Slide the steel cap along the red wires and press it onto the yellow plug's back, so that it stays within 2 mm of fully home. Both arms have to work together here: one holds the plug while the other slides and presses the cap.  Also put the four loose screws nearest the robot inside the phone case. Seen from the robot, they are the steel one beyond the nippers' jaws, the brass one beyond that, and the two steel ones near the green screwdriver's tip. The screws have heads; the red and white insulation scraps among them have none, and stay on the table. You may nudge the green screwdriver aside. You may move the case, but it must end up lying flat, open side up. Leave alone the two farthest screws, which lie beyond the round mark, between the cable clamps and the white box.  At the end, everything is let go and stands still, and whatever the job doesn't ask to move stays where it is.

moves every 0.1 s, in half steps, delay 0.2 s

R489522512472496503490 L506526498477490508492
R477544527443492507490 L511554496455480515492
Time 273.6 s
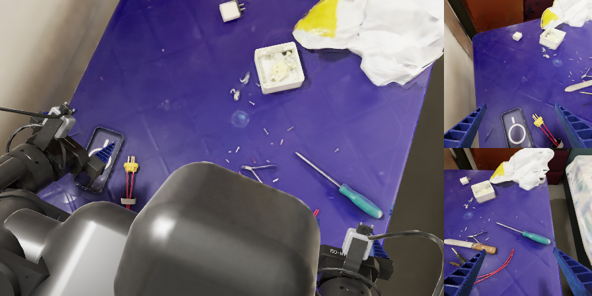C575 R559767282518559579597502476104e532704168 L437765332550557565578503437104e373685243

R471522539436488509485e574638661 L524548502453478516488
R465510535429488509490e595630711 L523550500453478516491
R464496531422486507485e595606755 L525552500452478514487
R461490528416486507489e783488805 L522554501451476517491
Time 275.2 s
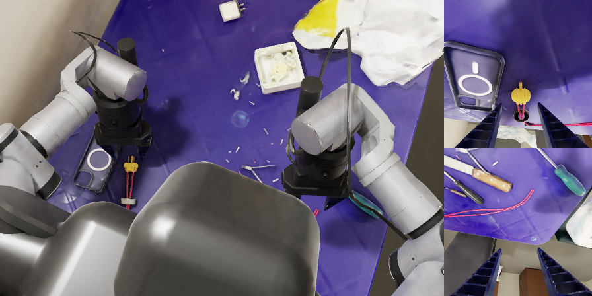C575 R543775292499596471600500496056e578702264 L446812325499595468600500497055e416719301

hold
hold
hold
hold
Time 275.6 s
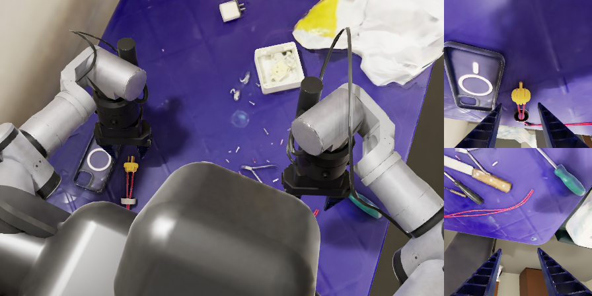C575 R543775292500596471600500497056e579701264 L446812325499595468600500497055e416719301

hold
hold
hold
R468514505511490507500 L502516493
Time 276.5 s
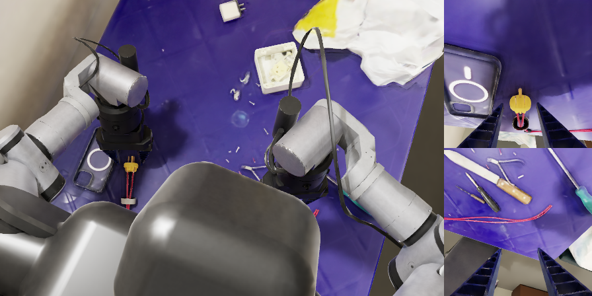C575 R528781294493599488599509513056e577705262 L446818323500595467600500498047e418720300

R424536505526474514500 L508480504501482502467
R420536502524474515500 L515458508499466503469
R423536503523474513500 L523462505499450504469
R421534504526474514500 L531478498499440504469
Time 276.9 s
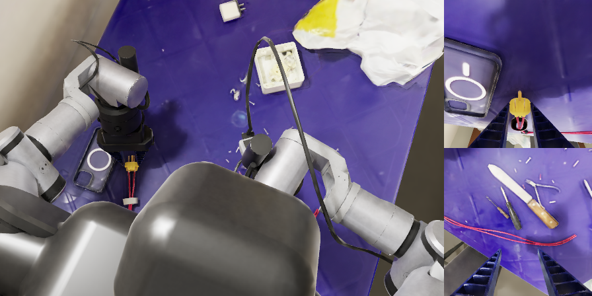C575 R513789297484598507593513534056e575708260 L448814324502594467599502511032e417721299

R423534503526474514500 L535490486497438503490
R422536501523474513500 L536494481495438504490
R425538504523476513500 L535498478496438506490
R427538504525476513500e469536470 L535500478497438505490
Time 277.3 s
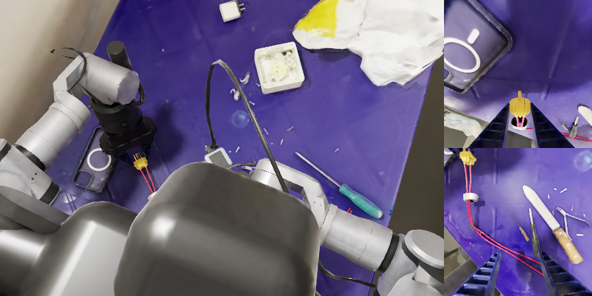C575 R496795299471593522583514554056e570714256 L454811322513594469583506555033e414723293

R427538504525476513500e466534469 L523500486500466500490e488506472
R424538500523476513500 L507498496499494498490e489498498
R460524501513486506500
R492512496
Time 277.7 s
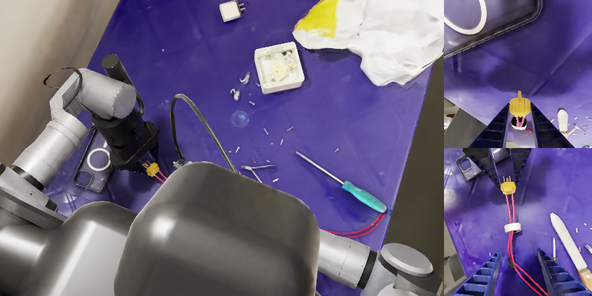C575 R480802301456584533571509570056e565720252 L458811320519594472565509575033e413725287

hold
hold
hold
hold
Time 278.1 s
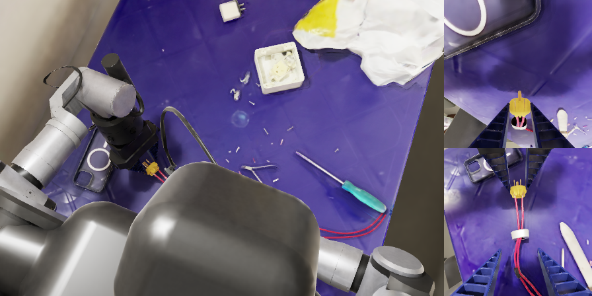C575 R479803301456584533570509571056e562721251 L459811320519594472566509575033e413725288

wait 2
R488520508516484492500
R479542518533468487500
R480550509520478491490
R492550507505494496490
R496526508501500497460
R502510499499500498460
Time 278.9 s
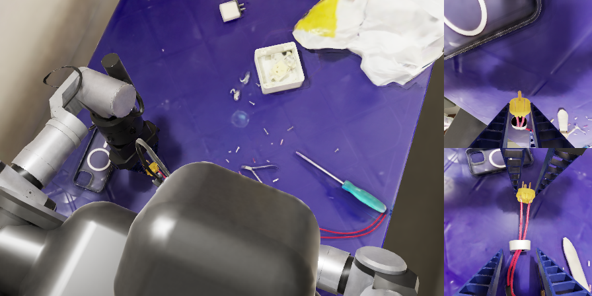C575 R475811304455581539558494581049e558723251 L459811320519594472566509575033e413725288

R500502500500500500466
R502502499500500500466
R502500499500500500466
hold
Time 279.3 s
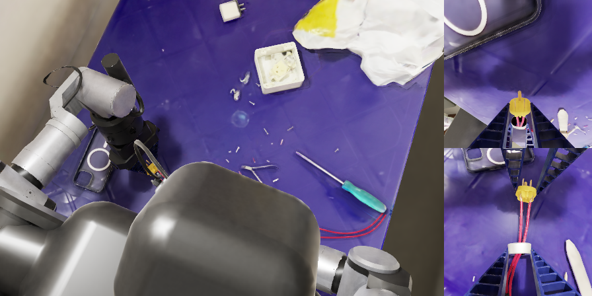C575 R474813304456581539558493581034e556724251 L459811320519594472566509575033e413725288

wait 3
R487496513501506515490
R473492526501510529490
R476496534500512532490
R477496533502512531490
R476496529501510523490
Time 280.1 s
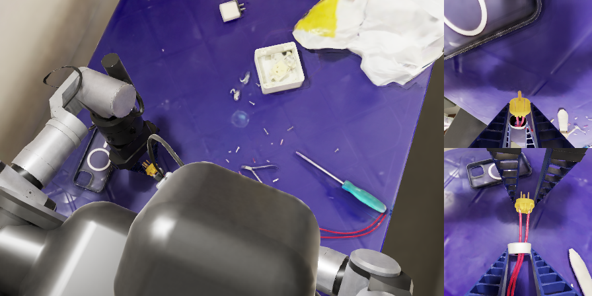C575 R470812308445572542562503578034e555724250 L459811320519594472566509575033e413725288

R477500527501506515490
R474496528501504508490
R475498525
R484498516
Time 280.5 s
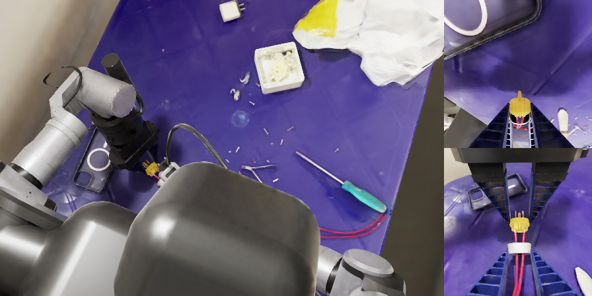C575 R465811314438564545565510575034e552725251 L459811320519594472566509575033e413725288

R496498506
hold
hold
R497498503501500502490
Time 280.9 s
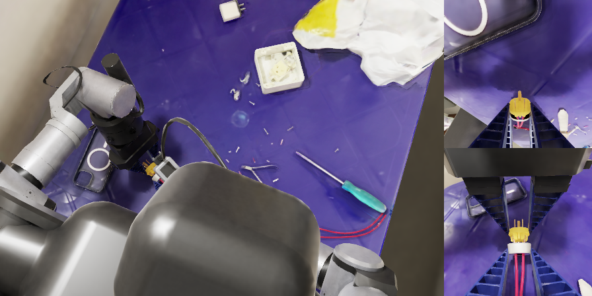C575 R463811315438564546566510575034e549725252 L459811320519594472566509575033e413725288

R494498506501500504490
R490498508
R489498510
R487494511 L503500497
R484490510501500504490 L508500493
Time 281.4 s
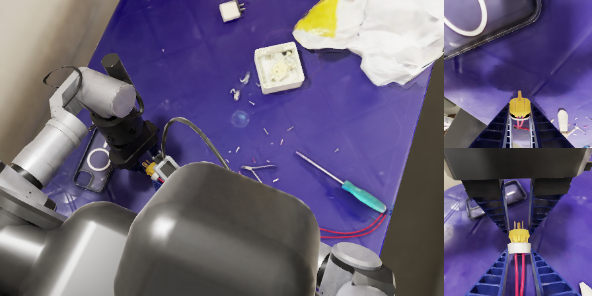C575 R462811316438563546565510575034e548724253 L458811320519594472566509575033e413725288

R480484511 L513498487497500497490
R477480512502498506490 L518498483496502495490
R472474516504498507490 L523498480494502494490
R468470517505498509490 L529498473494502494490
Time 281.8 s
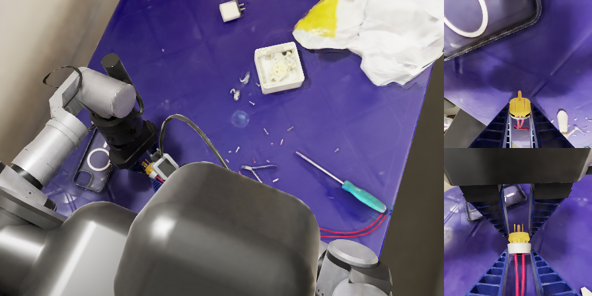C575 R461811317438564545565511575034e547724254 L458811320519594473566509575032e413725288

R470470517505500509490 L529496473494502494490
R471470514505498509490 L527496474494502494490
R471472514505498509490 L527498474494502494490
R473472513505498509490 L525498475494502494490
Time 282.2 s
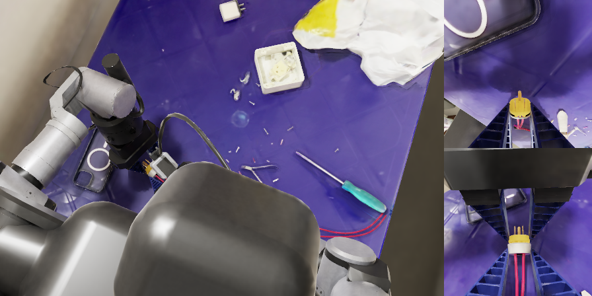C575 R460811318437563546565511575034e547724255 L458811320519594473566509575033e413725288

R472472512504500507490 L525498475494502494490
R472472512504498507490 L523498475494502494490
R472472512504498507490 L523498475494502494490
R472472512505498509490 L524498477494500494490
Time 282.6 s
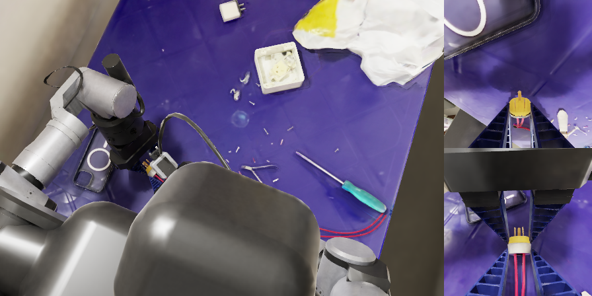C575 R460811318437563546566511575034e546724255 L459811320519594473566509575032e413725288

R472472512505498509490 L524498477494500494490
R472472512504498507490 L524498477494500494490
R472472512504498507490 L523498475494500494490
R472472512504498507490 L524498477494502494490
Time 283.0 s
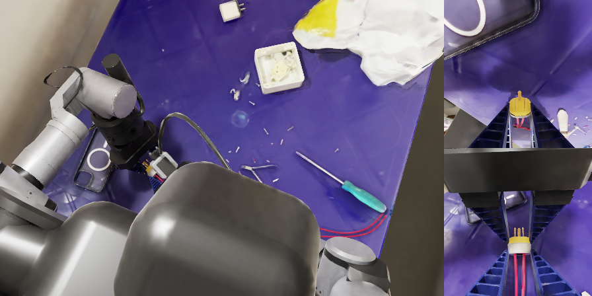C575 R460811318437563546565511575034e546724255 L459811320519594472566509575032e413725288

R483482506504500505490 L513498487497500497490
R494494500501500502490 L501498497498500501490
R499498498 L498498501500500500490
R503502497499500498490 L494500506501498502490
R503504497 L494500506
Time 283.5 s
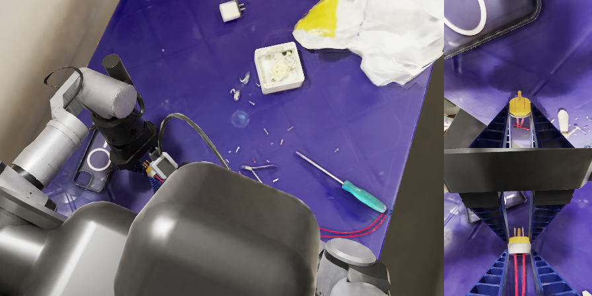C575 R460811318437563546566511575034e546724254 L459811320519594472566509575032e413725288

L493500504
R500500500 L495500504
R496498501500500500490 L499500503
hold
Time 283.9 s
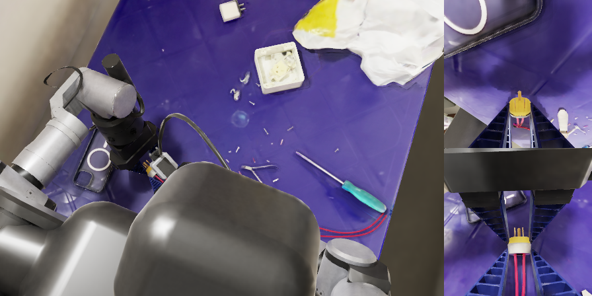C575 R460811318438563546566511575034e547724254 L459811319519594472565509575032e413725288

Le491494505
Le491494505
hold
hold
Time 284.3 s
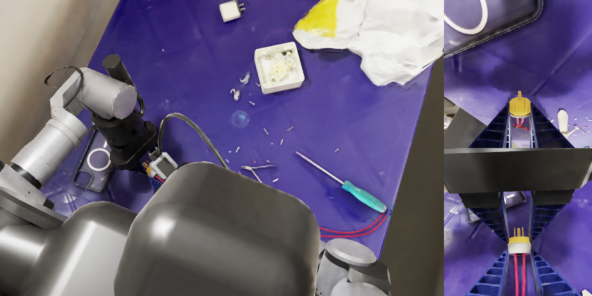C575 R460811318438563546566511575034e546724254 L459811319519594472565509575032e412725288

hold
R498498501501498502519
R500498500501498502519
R500500500500500500515
R504504499
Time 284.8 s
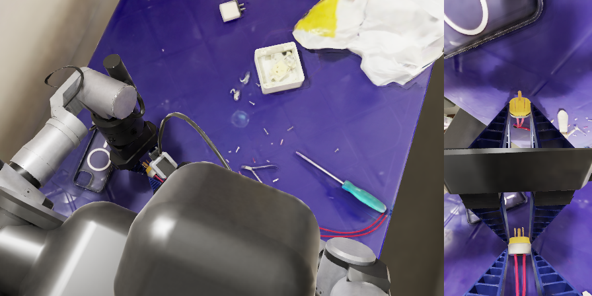C575 R460811318437563546565511575043e546724255 L459811320518594472565509575032e412724289

hold
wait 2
R527480487499500496500
R550458473496502495500
R566450484483510476500 L499520498504500488490
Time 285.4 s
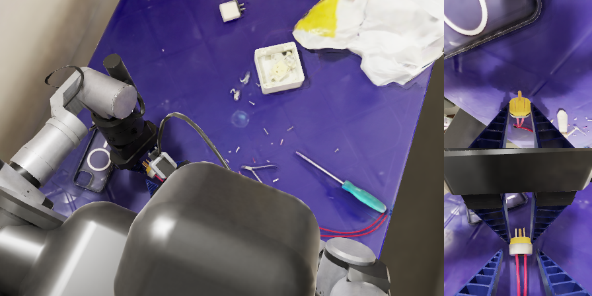C575 R461810317438564545566511575051e548724255 L459811320518594473565509575032e412724288

R568450496473516458500 L501540497507500478490
R567446511472516455500 L492540490502498489490
R571454510469518453500 L497526492
R540470512485510474500 L501512497
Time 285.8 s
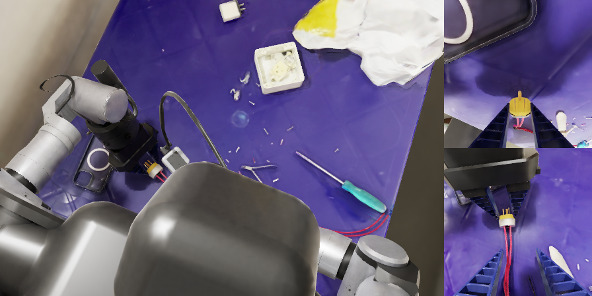C575 R478801314463585536575504566051e557720258 L459817320527593476566500575032e411725286

R505486509498502494500 L501504497
hold
hold
hold
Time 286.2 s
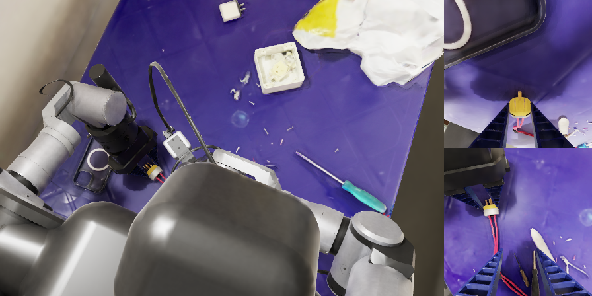C575 R483798315474591532578500563051e555716264 L459818320527593476566500576032e411725286

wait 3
R551508512498524501500 L499500498500500500517
R598516522498550501500 L499500498500500500517
R620522523497558499492 L485466507503504501516
R610520520496554501492 L472432518504508501500
R615518522497556499491 L456444519520528504510
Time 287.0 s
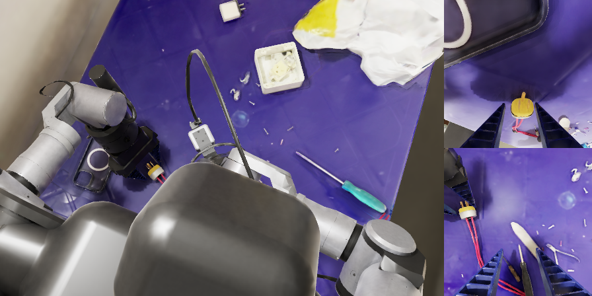C575 R497800318483592536591501542049e559717261 L458817319527593476566500575048e410725285

R618520523497558499495 L446472510532548508510
R615520522496556501493 L447490499535556509515
R620520525496556499495 L448494501535556509510
R618520523497558499492e500506487 L448496497535554509515
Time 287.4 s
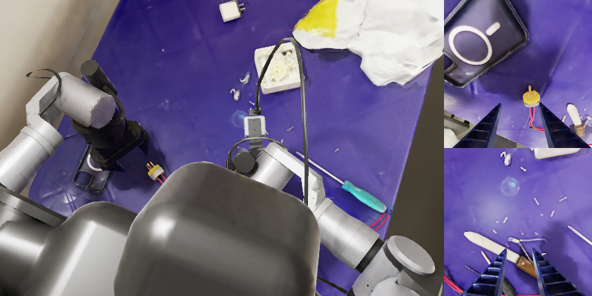C575 R520803323498592538600502502039e564718255 L449808322518597486583492555061e401721283

R617522521497558499494e496506493 L448496497535554509510
R618524517496558501493 L449496494534556507515
R619520521496558501495 L449496494534556507510
R611522523497554499494 L449498492533554510515
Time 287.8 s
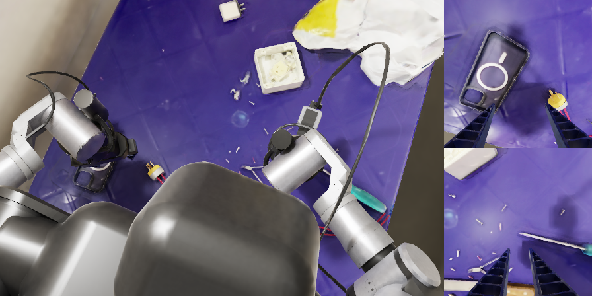C575 R545808328513593533592501460029e565718254 L438808323510599508598489514079e390714275

R605526523497552499500 L451498493533554510511
R566538514497530499500 L466526501523538507509
R532548508499510498500 L479556507514524504500
R506532500 L490540508507512502500
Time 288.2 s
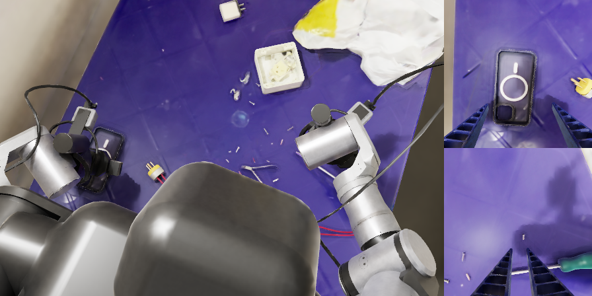C575 R567814333525594524570500428023e561716261 L427809324511595530596498471098e381707268

R508508497 L492512501
hold
hold
hold
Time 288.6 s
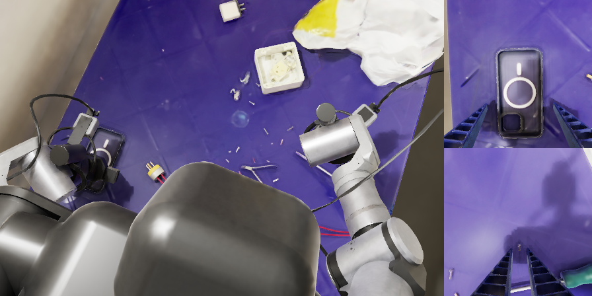C575 R568818333525594524569500428023e557715264 L426814325512594532594500466099e382708267

hold
R502506506 L502514506
R504514511 L504528511
R503512503 L506528513
R504508492 L503524509
R502508487498500501495 L502514506500500500460
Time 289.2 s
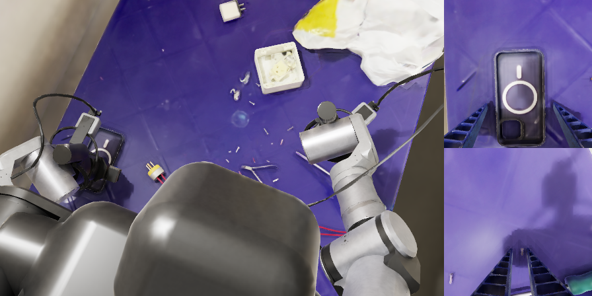C575 R568820335525594524569500428023e555714266 L427818326512594532594500466099e384710268

R502508487500500500495 L503506501500500500460
R501506491 L503470501500500500460
R502504493 L502440499500500500460
R502504493 L503456503500500500460
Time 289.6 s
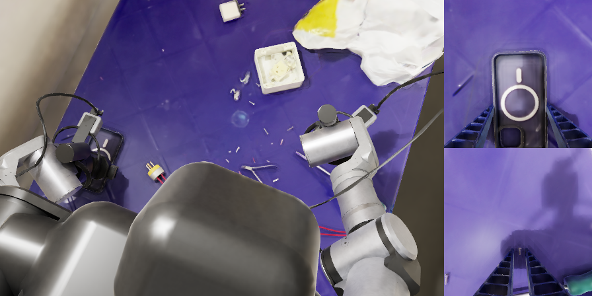C575 R568820334525594525569501428019e556715266 L427818327511594532594500465078e384710269

R502504493 L504486501499500498460
R502504493
R502504493
R502504493
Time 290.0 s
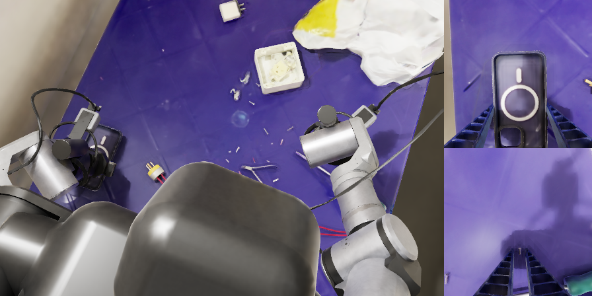C575 R568820334525594525569501428019e556715265 L427813327512594532594500465078e382707269

R502504493
R502504493
R502504493
R502504493
R502504493
R502504493
R502504493
R502504493
R502500499 L536482513500514500504
R502496506 L572464526500530500500
R502496506 L587470538502548499500
R502496506 L576488538502558499500
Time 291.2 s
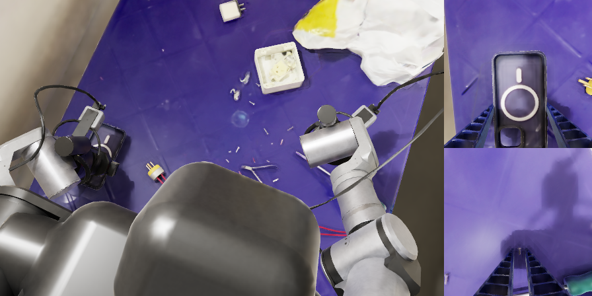C575 R569820334525594524569500428018e555714266 L434809329515594530590500456078e382707274

L567498536500560500500
L567500534501560502500
R499502498500500500494 L571502529503560501500
R498504494500500500494 L574506524502560499500
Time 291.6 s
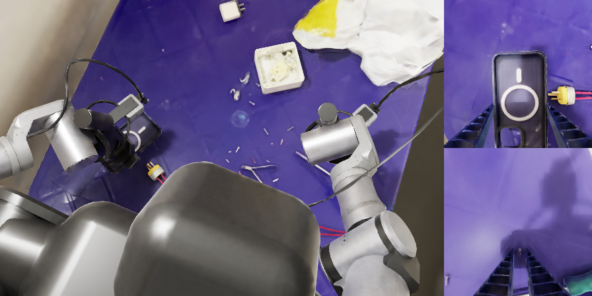C575 R569820334525594524569500428018e555714266 L448808335526594522566499425078e386706288

R500504494500500500492 L577510516500560500500
R501502496500500500495 L582512512501560502500
R503502495500500500494 L585514507501560502500
R503502495498500501495e508494506 L582514506501558502500
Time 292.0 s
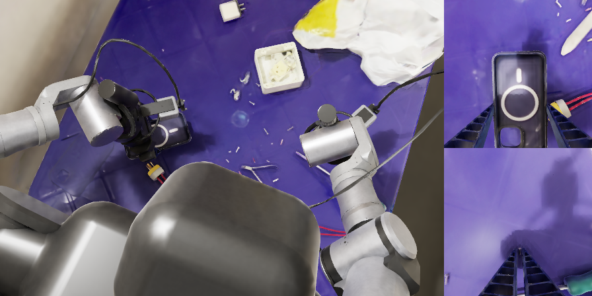C575 R568820334525594524569500428009e555714266 L464809338534594508525500403078e397707301

R501502497e507490508 L563534506501540502500
R504500499 L547554507500524500500
R499472496 L518552504499510503500
R496442493499500498504 L504536507
